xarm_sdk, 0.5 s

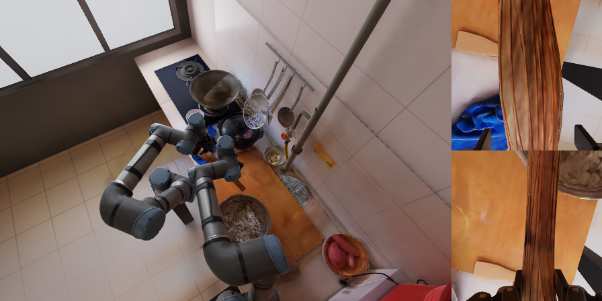R 320 214 232, 0 0 -100, -98 -22 0, 36. L 270 390 232, -1 0 -100, -97 -24 1, 85. Camera 58 -215 1419, 25 40 -88, 85 -52 0
right.set_servo_cartesian([320.1, 214.4, 231.6, 180.0, 0.0, -77.2])
right.set_gripper_position(352)
left.set_servo_cartesian([269.6, 389.8, 232.0, 179.7, 0.1, -76.0])
left.set_gripper_position(821)

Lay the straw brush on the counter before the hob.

right.set_servo_cartesian([320.1, 214.3, 231.4, 180.0, 0.0, -77.2])
right.set_gripper_position(3)
left.set_servo_cartesian([269.3, 389.7, 223.7, 179.6, 0.1, -76.0])
left.set_gripper_position(825)
